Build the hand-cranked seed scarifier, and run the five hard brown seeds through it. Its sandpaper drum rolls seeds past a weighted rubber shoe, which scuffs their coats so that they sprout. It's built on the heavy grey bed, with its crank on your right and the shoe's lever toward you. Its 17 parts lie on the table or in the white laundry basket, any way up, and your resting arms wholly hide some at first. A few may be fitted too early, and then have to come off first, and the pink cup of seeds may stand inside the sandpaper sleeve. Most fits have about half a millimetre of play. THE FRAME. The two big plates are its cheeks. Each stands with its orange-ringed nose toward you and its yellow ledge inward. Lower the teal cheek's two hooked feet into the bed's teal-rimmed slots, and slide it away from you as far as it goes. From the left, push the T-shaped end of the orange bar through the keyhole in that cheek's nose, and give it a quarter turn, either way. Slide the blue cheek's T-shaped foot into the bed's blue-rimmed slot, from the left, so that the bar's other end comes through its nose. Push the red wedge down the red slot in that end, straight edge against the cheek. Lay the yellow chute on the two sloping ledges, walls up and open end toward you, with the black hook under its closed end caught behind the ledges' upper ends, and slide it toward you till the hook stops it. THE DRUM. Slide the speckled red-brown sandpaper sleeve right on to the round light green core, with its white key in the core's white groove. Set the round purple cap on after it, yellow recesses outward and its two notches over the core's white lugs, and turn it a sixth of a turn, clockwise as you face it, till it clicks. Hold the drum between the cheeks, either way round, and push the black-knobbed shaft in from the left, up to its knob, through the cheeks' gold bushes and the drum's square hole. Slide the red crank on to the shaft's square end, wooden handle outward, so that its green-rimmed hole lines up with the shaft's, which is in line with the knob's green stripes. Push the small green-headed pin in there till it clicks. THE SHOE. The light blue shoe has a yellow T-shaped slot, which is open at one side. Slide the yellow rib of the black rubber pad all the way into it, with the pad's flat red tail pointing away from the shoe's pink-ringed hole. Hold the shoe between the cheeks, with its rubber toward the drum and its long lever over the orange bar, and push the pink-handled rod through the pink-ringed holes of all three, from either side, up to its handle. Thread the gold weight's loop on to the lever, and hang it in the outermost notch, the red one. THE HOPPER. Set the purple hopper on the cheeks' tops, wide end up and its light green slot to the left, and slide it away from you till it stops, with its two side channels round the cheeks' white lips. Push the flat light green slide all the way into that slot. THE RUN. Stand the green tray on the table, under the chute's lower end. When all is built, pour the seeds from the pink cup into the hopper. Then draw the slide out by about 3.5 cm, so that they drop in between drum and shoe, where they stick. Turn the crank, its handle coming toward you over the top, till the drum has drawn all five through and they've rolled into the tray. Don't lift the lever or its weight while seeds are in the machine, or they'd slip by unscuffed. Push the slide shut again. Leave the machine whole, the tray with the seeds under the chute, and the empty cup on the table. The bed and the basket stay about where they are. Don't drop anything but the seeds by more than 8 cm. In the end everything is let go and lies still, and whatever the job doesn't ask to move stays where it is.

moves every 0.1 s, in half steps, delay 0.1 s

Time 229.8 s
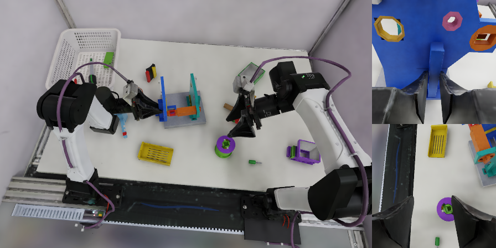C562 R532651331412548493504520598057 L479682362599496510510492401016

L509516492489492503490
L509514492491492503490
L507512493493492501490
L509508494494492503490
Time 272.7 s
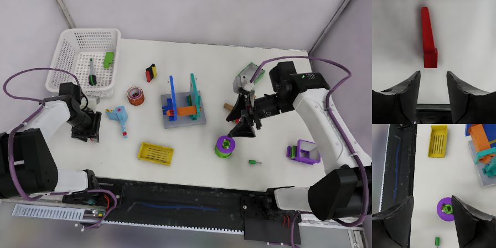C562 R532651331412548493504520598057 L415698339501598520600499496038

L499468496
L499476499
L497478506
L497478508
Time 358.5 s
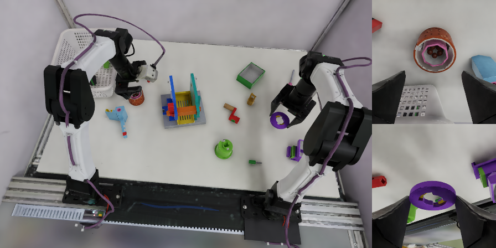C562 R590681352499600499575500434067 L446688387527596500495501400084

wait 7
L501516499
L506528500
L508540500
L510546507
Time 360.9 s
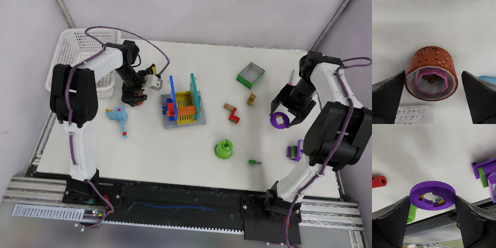C562 R590681352499600499575500434067 L449701386527596499495500400084

L500512503
L499504501499498501460
L499498501501498501460
L499498501500498500460
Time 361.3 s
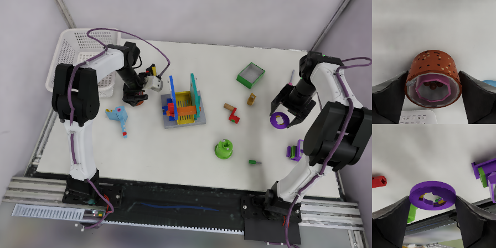C562 R590681352499600499575500434067 L449703387527596499496501400067

L497498500499500501460
L497498500499500501460
L500498500500500500460
L500484500
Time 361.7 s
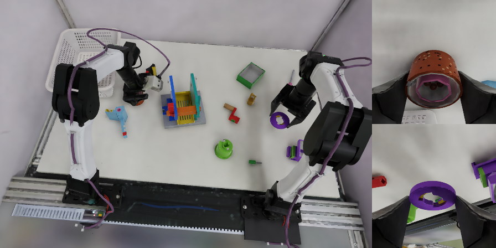C562 R590681352499600499575500434067 L449703387527596499496500400068

L499470499
L499458499
L499444501
L501432507
L501428507
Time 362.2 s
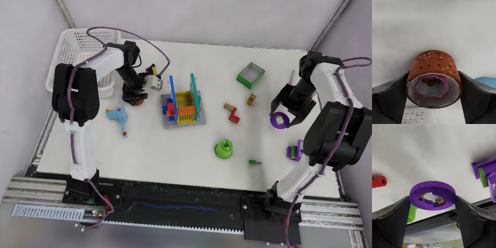C562 R590681352499600499575500434067 L449700386526596497496498400068

L500426503
L499424501
L499422501
L500422503507500499490
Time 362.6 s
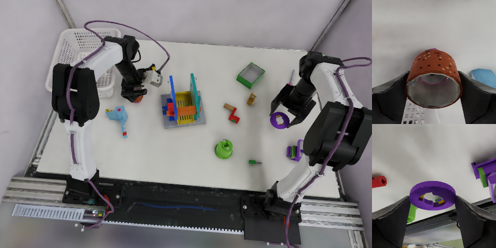C562 R590681352499600499575500434067 L449694386526596496496497400068

L500434503507500499490
L500444500507500499490
L500452503508500500490
L500456503508500500490
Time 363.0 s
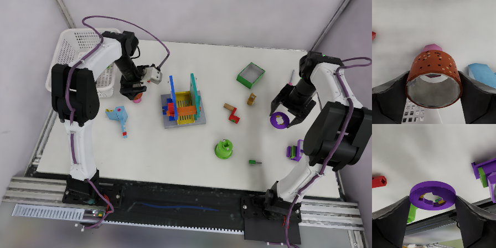C562 R590681352499600499575500434067 L449692386526596495496496400068

L501456507510500499490
L500456508510500499490
L500460508510500499490
L500470506508500500490
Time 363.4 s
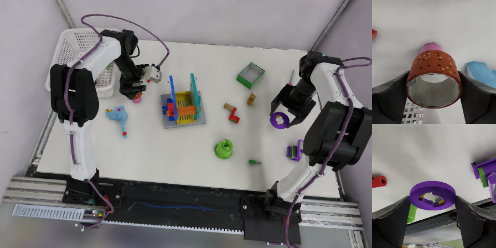C562 R590681352499600499575500434067 L449688387526596498496499400068

L499488501
hold
L500510500
L500510500
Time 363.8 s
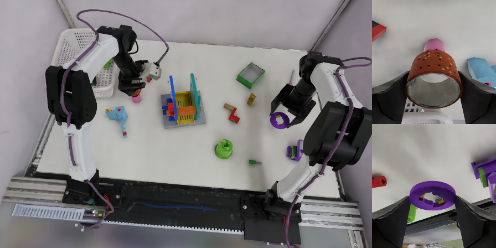C562 R590681352499600499575500434067 L449685387526596500496501400068

L500510500
L500510500
L500510500
L500510500
L500510500
L500510500
L500508500
L518486513507498501490
L534462526517496503490
L563426544532492505490
L583400559542490503490
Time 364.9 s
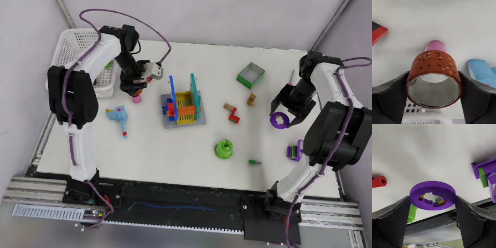C562 R590681352499600499575500434067 L453683388524597504497505400068

L591382556548486500490
L591374553550482496490
L584380540545478492490
L582378532544476488490
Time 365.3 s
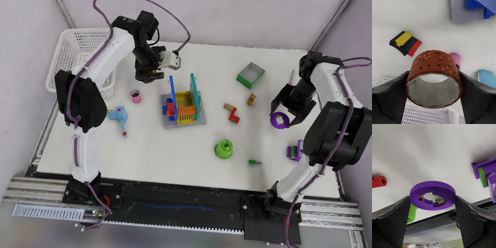C562 R590681352499600499575500434067 L469667394524594525500526403068

L578402513534476483490
L576422498523476480490
L557444495516478482490
L552444493511480480490
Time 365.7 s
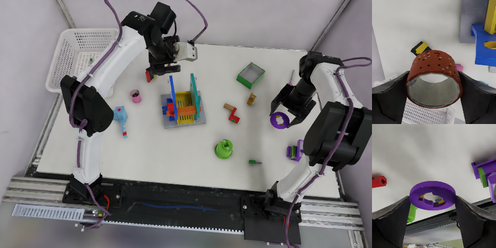C562 R590681352499600499575500434067 L483658393527589536509535407068

L551452489509482480490
L551458483504482479490
L553470476500484480490
L554474469497486480490
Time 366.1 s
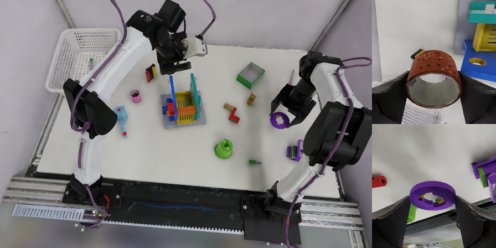C562 R590681352499600499575500434067 L490653390531587539518535408068

L557474467496486479490
L563474461495484477490
L570472454490484476490
L567472454490486476490
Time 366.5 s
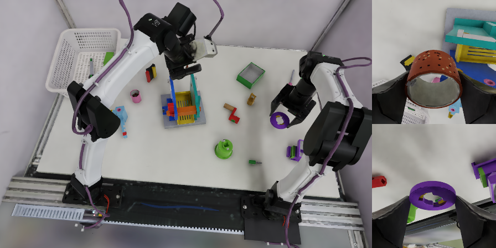C562 R590681352499600499575500434067 L499651383535586537525530408068

L568474450489486474490
L564478443485484476490
L570476437483484474490
L556474454487486476490
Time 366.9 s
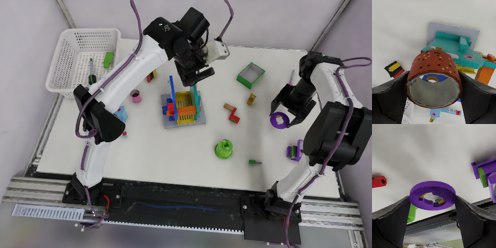C562 R590681352499600499575500434067 L509649374539585534533521408068

L556476448486488477490
L556476445483486477490
L559472440483486477490
L563484436482484479490
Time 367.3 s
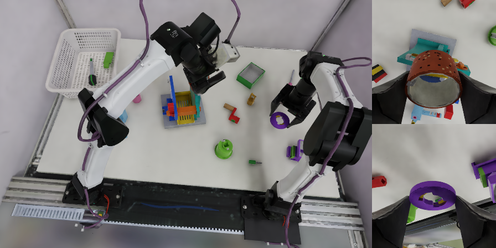C562 R590681352499600499575500434067 L516648365544585530540512409068

L567500428479482484490
L549504450483484489490
L543526461483480497490
L537542469484478501490
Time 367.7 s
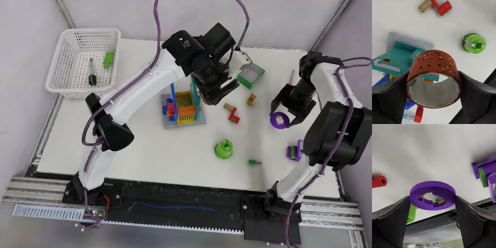C562 R590681352499600499575500434067 L525650354545586524545501411068

L540552469484474507490
L530538479490478504490
L531542472491478508490
L526542469494476508490
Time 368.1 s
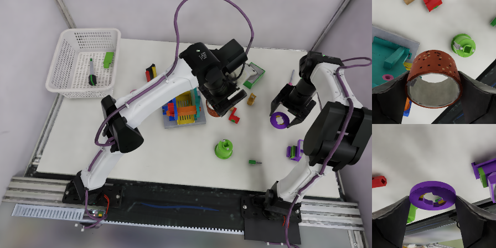C562 R590681352499600499575500434067 L530659348538590520553496415068

L529550463494474511490
L521542476496478510490
L521550470497478511490
L521552470498476513490
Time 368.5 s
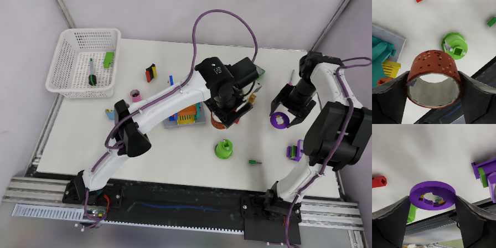C562 R590681352499600499575500434067 L534668341529594518560497420068

L523554466498472513490
L516542479500476511490
L516536473500478508490
L514520472501480504490
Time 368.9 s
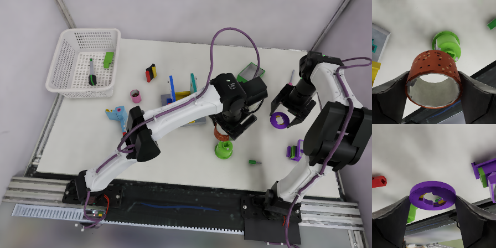C562 R590681352499600499575500434067 L538677335520596517567500426068

L517512469503480500490
L514510478503482500490
L510520487503486500490
L507528496503490500490
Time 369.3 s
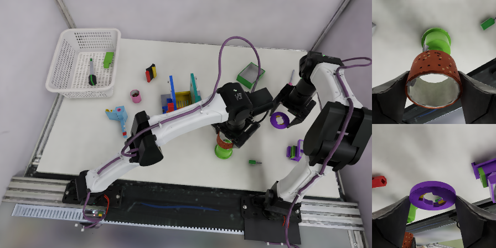C562 R590681352499600499575500434067 L540678330518597518572499431068

L504532501504492501490
L507514507507494496490
L514498511507496490490
L513496513507496490490
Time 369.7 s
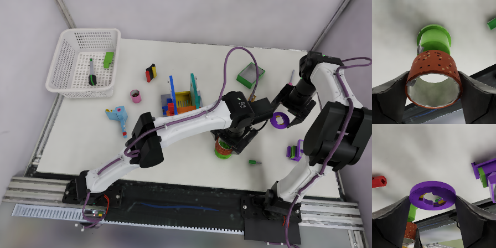C562 R590681352499600499575500434067 L539687328513598516574502433068

L511488514509498489490
L511486511509498489490
L510478510509498489490
L511472511509498489490
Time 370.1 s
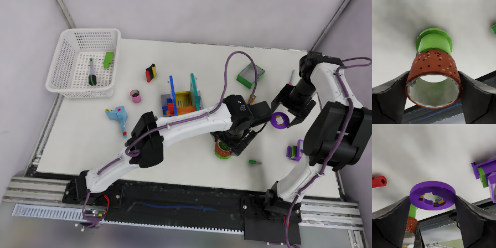C562 R590681352499600499575500434067 L539689328513598517574502433068

L510472513509498489490
L508472511507500490490
L508472511507500490490
L507472510507500490490
